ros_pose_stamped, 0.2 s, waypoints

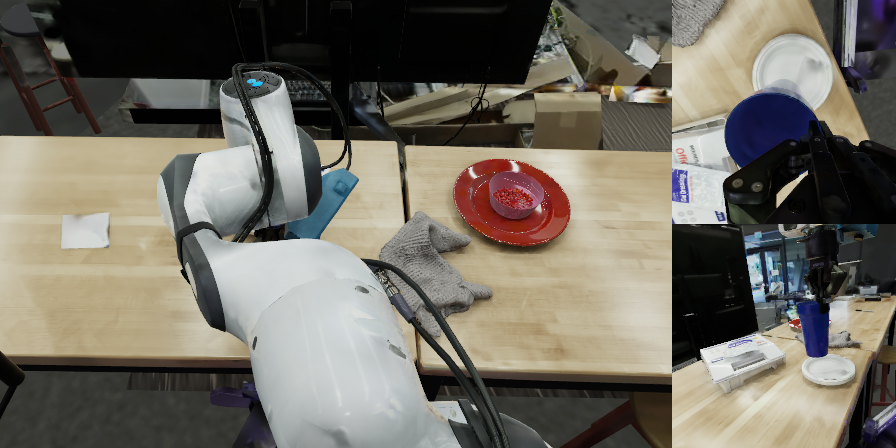R 213 286 205, 3 -2 -100, -99 10 -3, 4. Camera -212 1 908, 58 25 -78, 41 -91 0
pose: {position: {x: 0.2132, y: 0.2856, z: 0.2048}, orientation: {x: -0.670, y: 0.742, z: -0.015, w: 0.005}}
gripper: {position: 0.0044}

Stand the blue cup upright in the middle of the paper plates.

pose: {position: {x: 0.1879, y: 0.2669, z: 0.1974}, orientation: {x: -0.653, y: 0.756, z: -0.026, w: 0.023}}
gripper: {position: 0.0002}
